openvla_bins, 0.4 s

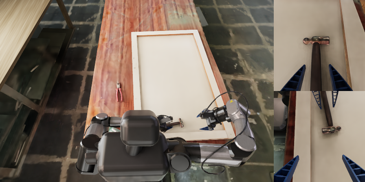R 445 224 1082, -47 45 76, -4 -87 50, 86. L 259 256 1179, 84 12 52, 18 85 -49, 44. Camera 1200, -1 -50 -87

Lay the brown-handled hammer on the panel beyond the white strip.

128 128 128 128 128 128 216 79 117 90 128 128 128 114
